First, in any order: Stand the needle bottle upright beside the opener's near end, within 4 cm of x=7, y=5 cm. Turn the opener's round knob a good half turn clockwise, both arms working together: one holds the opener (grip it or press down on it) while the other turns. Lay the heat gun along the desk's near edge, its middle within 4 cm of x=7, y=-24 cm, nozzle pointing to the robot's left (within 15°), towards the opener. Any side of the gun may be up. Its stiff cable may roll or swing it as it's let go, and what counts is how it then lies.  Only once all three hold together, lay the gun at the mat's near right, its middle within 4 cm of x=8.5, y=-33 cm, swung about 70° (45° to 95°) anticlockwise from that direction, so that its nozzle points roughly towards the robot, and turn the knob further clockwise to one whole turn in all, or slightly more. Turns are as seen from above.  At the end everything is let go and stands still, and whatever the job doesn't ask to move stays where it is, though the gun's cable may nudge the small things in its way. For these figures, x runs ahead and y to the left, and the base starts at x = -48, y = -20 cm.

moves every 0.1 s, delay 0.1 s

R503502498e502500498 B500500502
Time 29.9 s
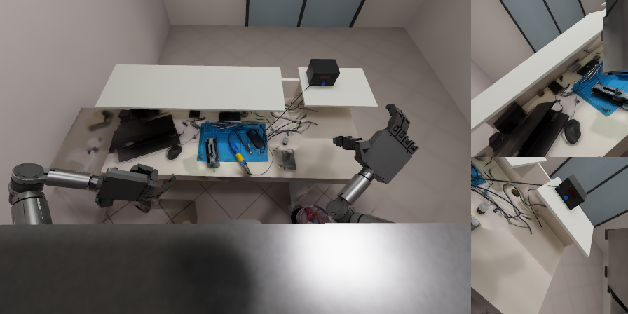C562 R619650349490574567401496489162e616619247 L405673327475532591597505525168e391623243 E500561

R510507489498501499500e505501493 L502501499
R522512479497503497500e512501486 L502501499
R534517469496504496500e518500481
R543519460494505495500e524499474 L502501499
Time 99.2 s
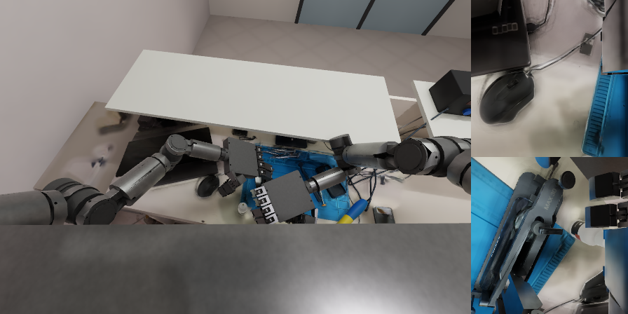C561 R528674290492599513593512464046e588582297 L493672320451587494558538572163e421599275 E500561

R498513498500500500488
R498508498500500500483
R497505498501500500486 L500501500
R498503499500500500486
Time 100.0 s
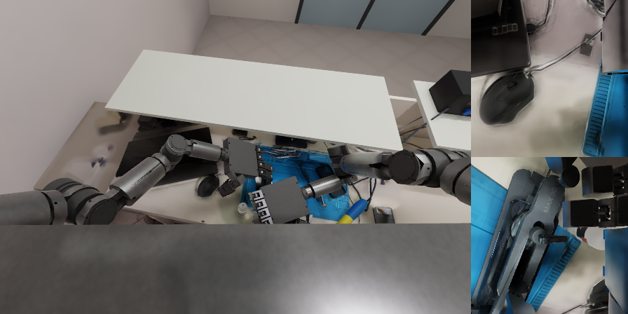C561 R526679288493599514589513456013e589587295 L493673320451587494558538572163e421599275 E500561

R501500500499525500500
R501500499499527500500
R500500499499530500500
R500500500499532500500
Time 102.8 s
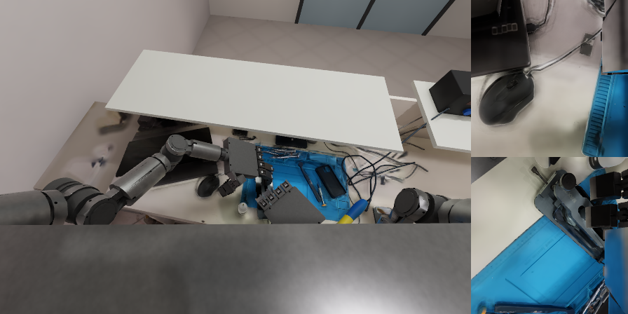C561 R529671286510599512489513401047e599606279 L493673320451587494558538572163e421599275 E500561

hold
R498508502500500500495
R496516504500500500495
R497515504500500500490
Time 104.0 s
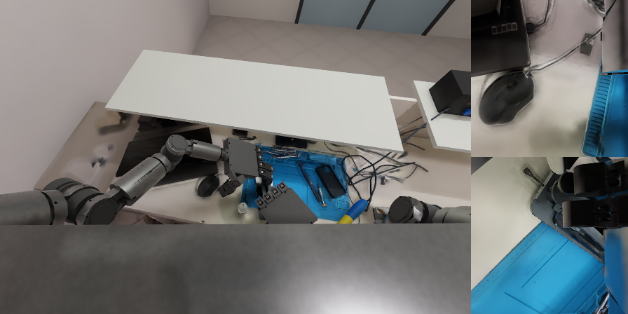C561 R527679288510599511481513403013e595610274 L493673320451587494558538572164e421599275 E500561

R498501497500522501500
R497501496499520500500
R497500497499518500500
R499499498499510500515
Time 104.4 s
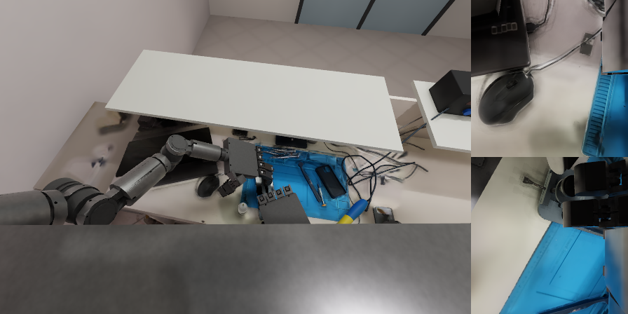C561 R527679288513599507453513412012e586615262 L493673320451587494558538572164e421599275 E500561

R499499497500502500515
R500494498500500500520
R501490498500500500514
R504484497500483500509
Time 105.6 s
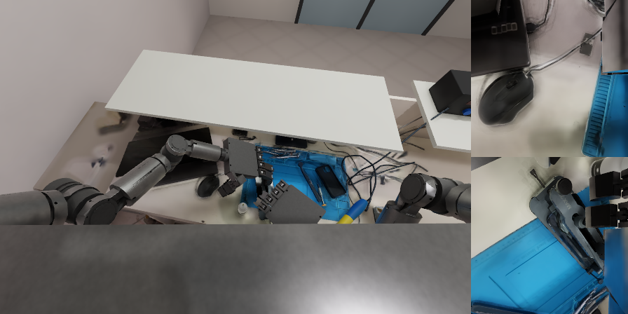C561 R529671286508599513506513401047e600600286 L493673320451587494558538572164e421599275 E500561

hold
R501508503500500500495
R502516505500500500495
R501516504500500500490
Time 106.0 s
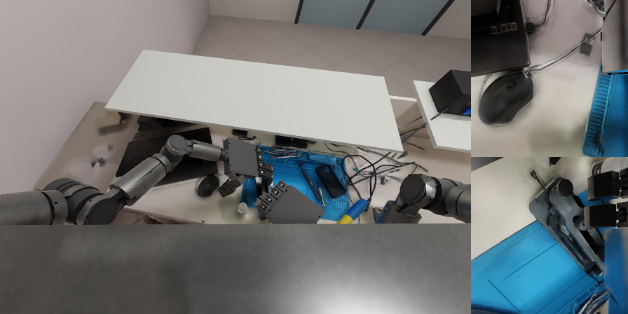C561 R529673286507599513507512401044e600601285 L494673320451587494558538572164e421599275 E500561

R499513502500500500491
R498508501500500500483
R498505501500500499486
R499502501500500500487
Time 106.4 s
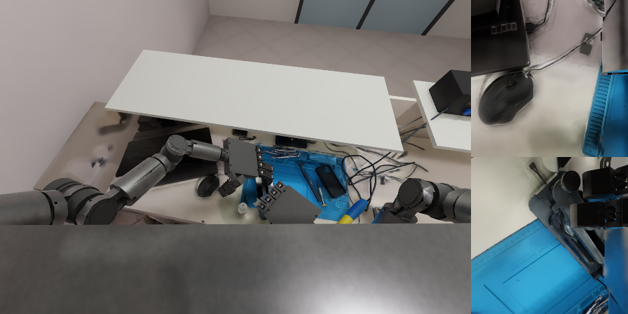C561 R529678288507599513506513401024e600602284 L494673320451587494558538572164e421599275 E500561

R499501501500500500492
R498502500500508500500
R497501500500517500500
R497501498500522500500 L500501500
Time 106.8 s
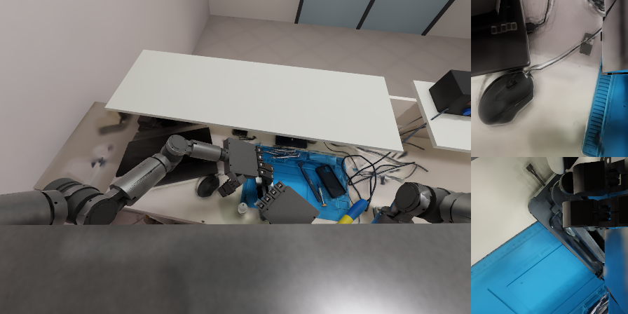C561 R528679288509599512498512401012e598605280 L494673320451587494558538572164e421599275 E500561

R496500497500525501500
R495501496499523501500
R495501496499520500500
R497499497499510500515
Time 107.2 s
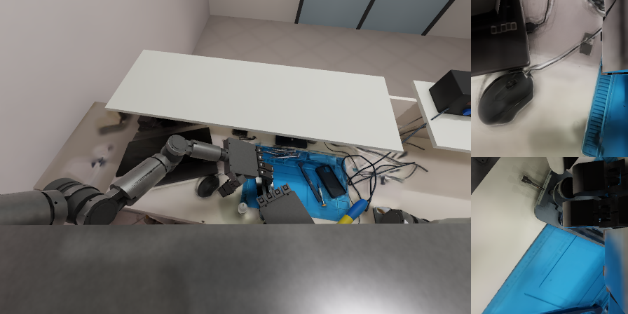C561 R527679288512599509464513407013e590613268 L494673320451587494558538572164e421599275 E500561

R499499497499503501515
R500494498500500500519
R501490498500500500514
R504484497500483500509
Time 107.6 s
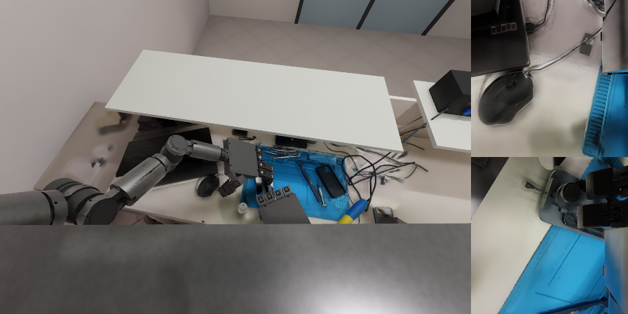C561 R526677287512599507459512410040e588613267 L494673320451587494558538572163e421599275 E500561

R506479496500465500500
R511487502501460499500
R510497505501461499500
R508500506502478499500e507469529 L499501500
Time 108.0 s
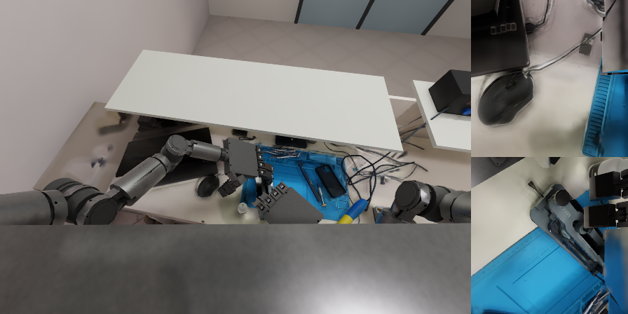C561 R528671284506599511506511401047e598602284 L494673320451587494558538572163e421599275 E500561

R504499506502495499500e497490508
hold
L499501500
hold
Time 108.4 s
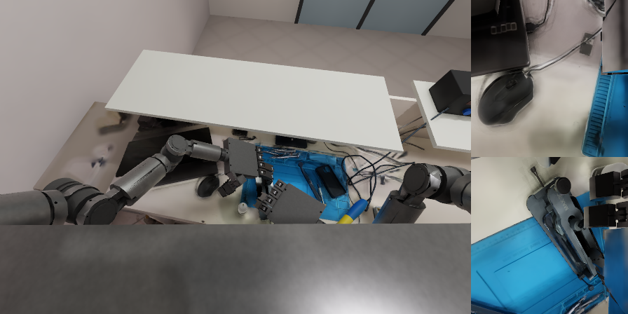C561 R530671287506599514518513403047e600596290 L494673320451587494558538572164e421599275 E500561

L500501500
hold
R502508502500500500495
R503516504500500500495
R501515503500500500490
R498512501500500500491
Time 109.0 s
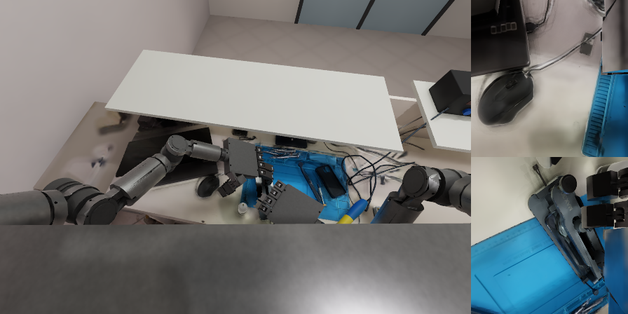C561 R530675287506599514518513402040e600597289 L494673320451587494558538572164e421599275 E500561

R497508501500500500484
R498505501500500500487
R498503501500500500487
R499502500500500500491
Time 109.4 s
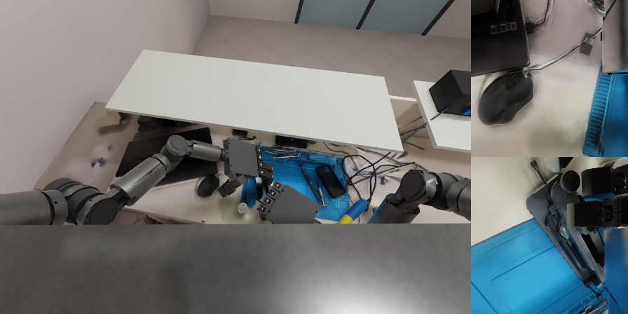C561 R529678288505599514518513403019e599599287 L494673320451587494558538572164e421599275 E500561

R499501500500508500500
R498501500500515500500
R497502498499519500500
R496501497499522500500
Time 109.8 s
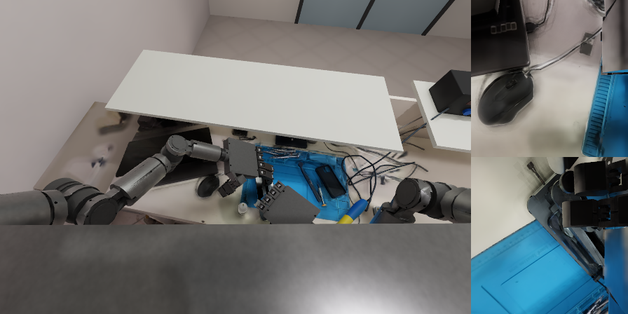C561 R529679288508599513503513401013e597603283 L494673320451587494558538572164e421599275 E500561

R496500497499520500500 L499501500
R496501497499518500500
R497500498500510501515
R499499497500502501515
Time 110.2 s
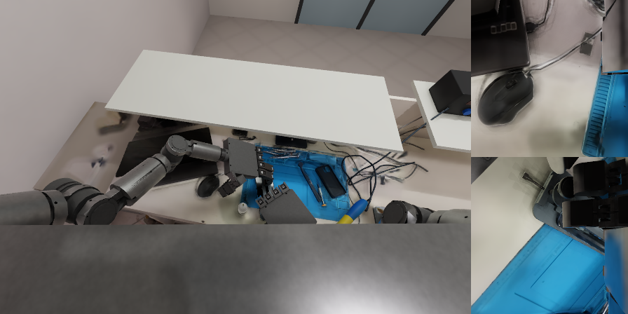C561 R527679288511599510476512404017e592610273 L494673320451587494558538572164e421599275 E500561

R501494498500500500519
R501489498500500500513
R503483498500482500509
R506479498500465500500 L500501500
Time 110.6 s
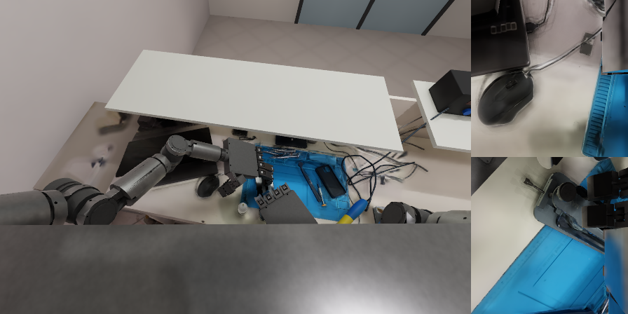C561 R527676286510599510480512403044e592608275 L494673320451587494559538572164e421599275 E500561

R511487504501461499500
R509497506501461499500
R507499506502478499500
R503499507503496499500e495491506
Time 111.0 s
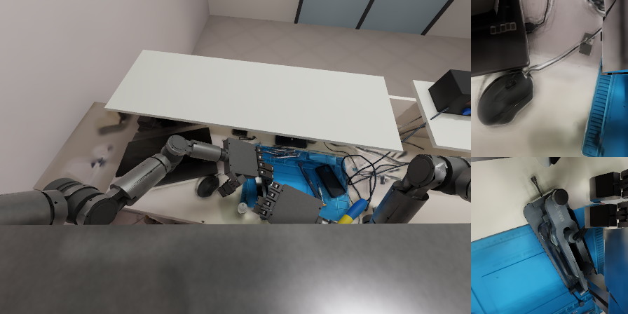C561 R529671286503599514533512406047e600591293 L493673320451587494558538572164e421599275 E500561

Re495498501
L499501500
hold
hold
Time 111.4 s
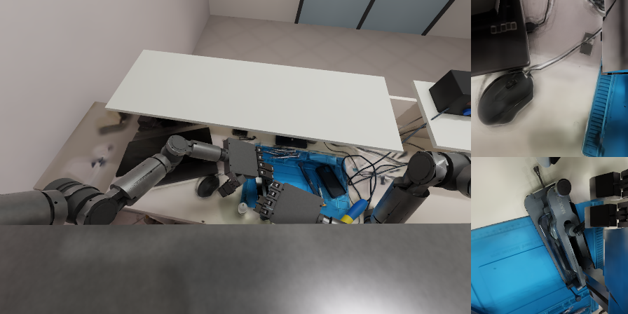C561 R530672286504599515535513407047e599589294 L494673320451587494558538572164e421599275 E500561

L500501500
hold
R502507502499500500495
R504515504499500499495
R502515504500500499490
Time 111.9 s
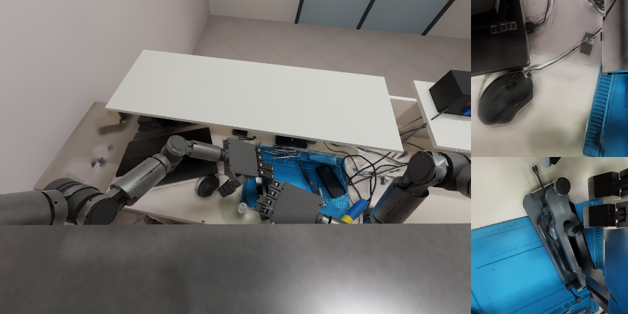C561 R530673287503599514535512407044e599589294 L494673320451587494558538572164e421599275 E500561

R499512501500500500492
R498508501500500500484
R498505500500500500486
R498503500500500500486
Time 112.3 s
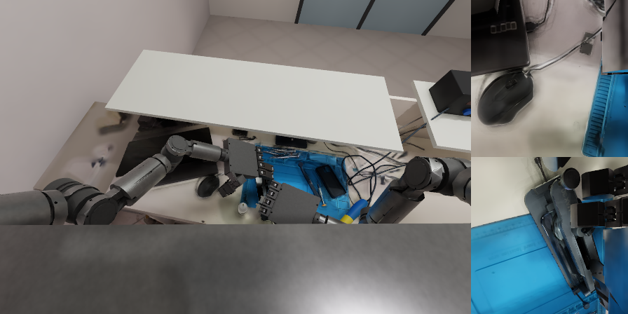C561 R530678288504599514534512407025e599592292 L494673320451587494558538572164e421599275 E500561

R498502500500500500491
R498501500500507500500
R498501500500515500500
R497501499500520500500
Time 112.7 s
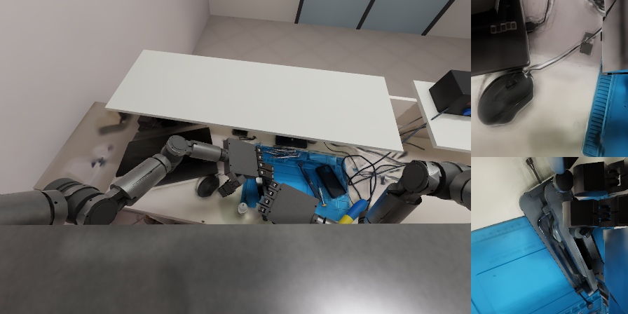C561 R530679289505599514527512405013e598595290 L494673320451587494558538572164e421599275 E500561

R497501498499522500500
R496501496499520500500
R496500497499518500500
R498500497499510501515
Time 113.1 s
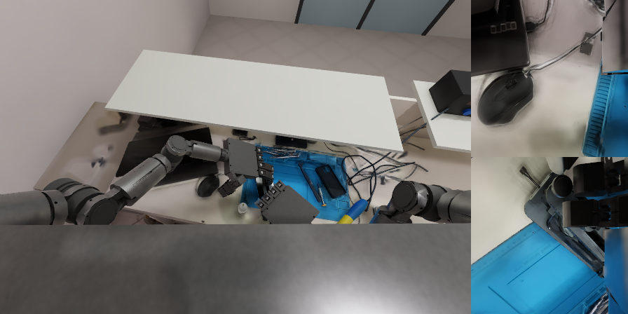C561 R528679289510599512497512401013e596603282 L494673320451587494558538572164e421599275 E500561

R499500497500502501515
R501495498500500500519
R502490498500500500513
R504483498500482500508
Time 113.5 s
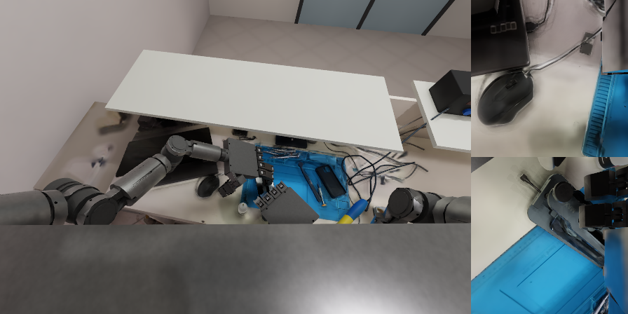C561 R528678288510599511492512401040e595604281 L494673320451587494558538572164e421599275 E500561

R506478498500465500500
R510487505501461499500
R508497507501461499500
R505499506502478499500 L500501500
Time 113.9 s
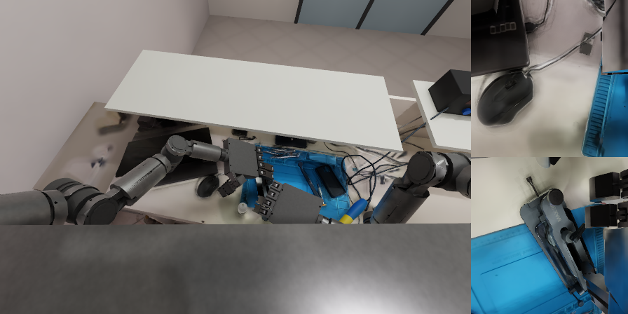C561 R530672285502599512540510409046e599588295 L493673320451587494558538572163e421599275 E500561

R502499506503495499500 L499501500
L499501500
hold
hold
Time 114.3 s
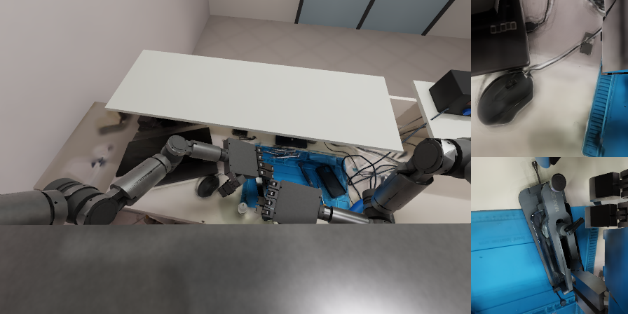C561 R531671288502599515550512414046e599582298 L494674320451587494558538572164e421599275 E500561

hold
R501491500500500500509 L500492500
R501482500500501500509 L499483500
R509474500499508500513 L492470499
R517470498499514500510 L486460498
R524475497498521500509 L474460499
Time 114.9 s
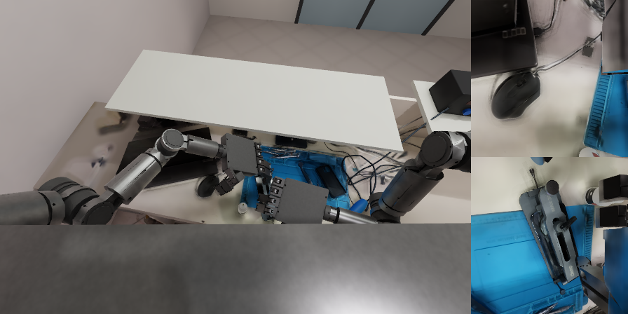C561 R533663287503599515544512411065e602579299 L491664319451587493558539572164e416601275 E500561

R531480495497526500506 L462465496
R528486494497523500500 L464474497
R521490494498518499500 L470480498
R514493495498513500500 L478486498
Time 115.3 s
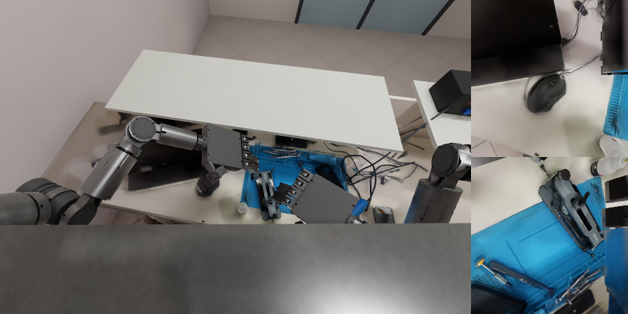C561 R549657283507599511511511401073e614588292 L482653314450587494559538571164e409608272 E500561

R509496497498508500500 L487491500
R505498498499503500500 L494496500
L498499500
hold
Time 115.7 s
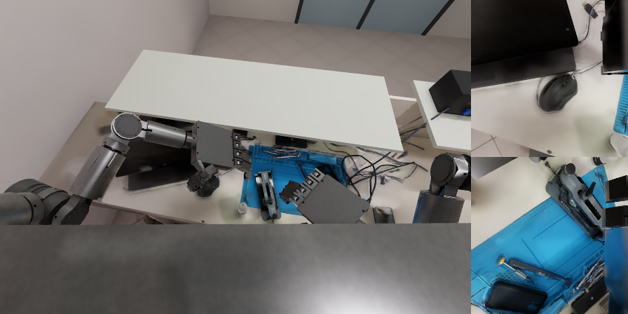C561 R552656282508599509501508400073e616592289 L477650313450586495559538571164e404609273 E500561

hold
hold
R501507507499504501506
R502514513499507503506
R504525522498512506505
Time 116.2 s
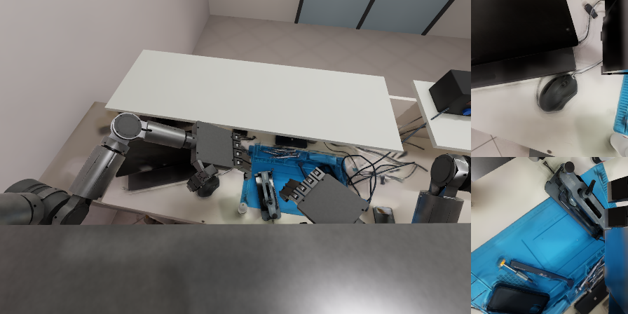C561 R552657283506600507497507400078e616594288 L477650313450586495559538571164e404609272 E500561

R506533529497516508500
R508539535496518508500
R507542537496520509500
R506537531497517507500
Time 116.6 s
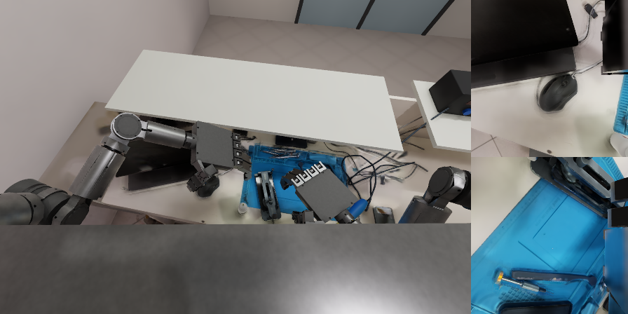C561 R550669300495600501473500404082e614597287 L472647316450586494558538572164e400606275 E500561

R504532522497512506500
R500529512499506504500
R497529505500503501500
R494522501
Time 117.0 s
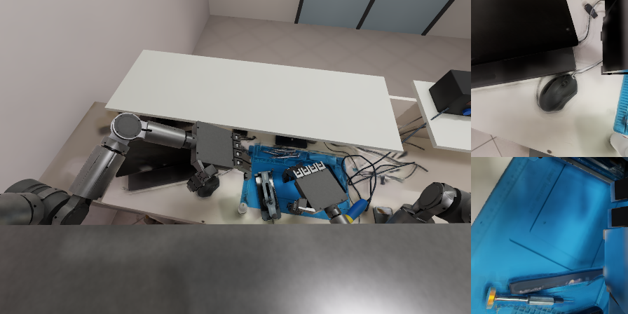C561 R552683309488599499458494409082e611604281 L472647316450586494558538572164e400606275 E500561

R492515500
R490507500
R489501500
R488500500
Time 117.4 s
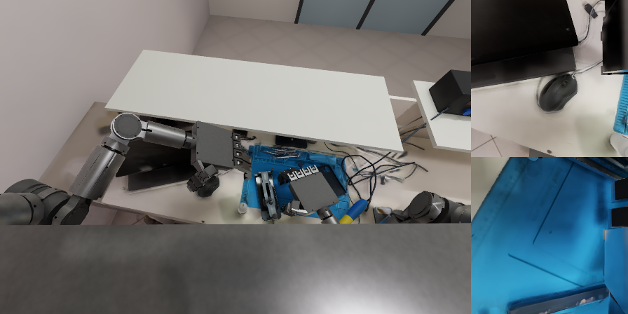C561 R548688309487599499458494410082e607608277 L472647316450586494558538572164e400606275 E500561

R488500500
R488499499
R490500500
R494500500
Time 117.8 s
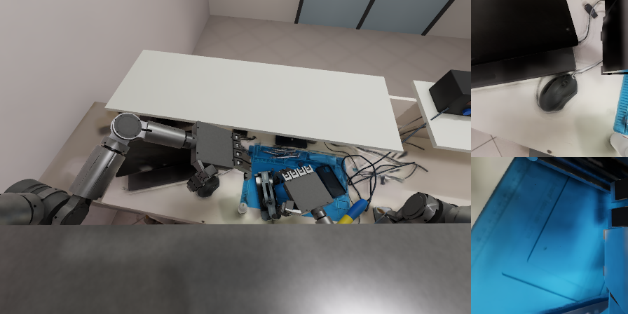C561 R543688309488599499458494410082e604609277 L472647316450586494558538572164e400606275 E500561

hold
hold
hold
R497500499500502500500
R495500499500505500500
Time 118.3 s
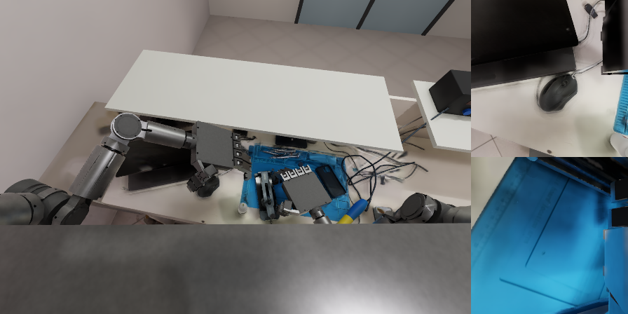C561 R542688309488599499457494410082e603609276 L472647316450586494558538572164e400606275 E500561

R494500499500506500500
R495500499500505500500
R496500499
hold
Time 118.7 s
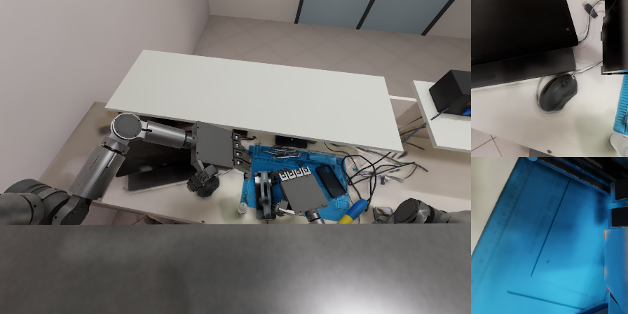C561 R540688309488599500451494413082e600611274 L472647316450586494558538572164e400606275 E500561

hold
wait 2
R506492500
R511484500
R521476497500498498500
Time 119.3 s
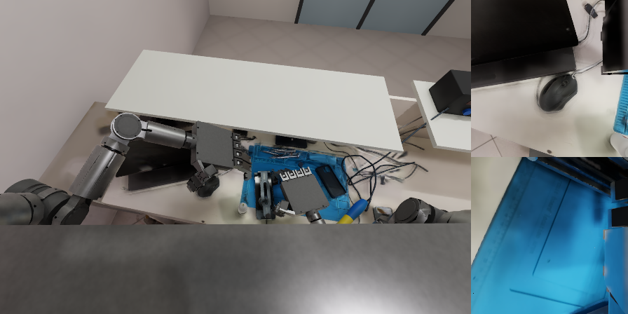C561 R541686308487599500451494413082e602609275 L472647316450586494558538572164e400606275 E500561

R531470496501496497500
R543479489502488491500
R552489482503481486500
R557493479504478484500
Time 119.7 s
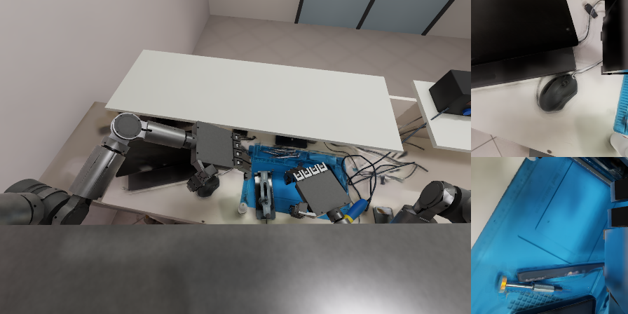C561 R560680300497600502462500407082e618605279 L477650313450586495559538571164e404609273 E500561

R556495480504478484500
R555495480504479484494
R556494479504478483494
R551495481504479485500
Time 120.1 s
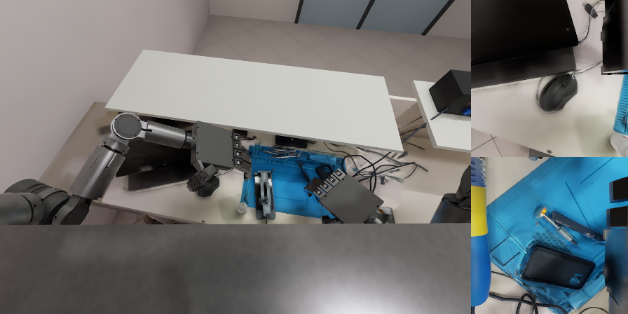C561 R583678291519598511497512401078e630593283 L477650313450586495559538571164e404609273 E500561

R547495483504481487500
R539496486503485489500e506487503
R531497489502488491500e503491502
R520498493502492494500
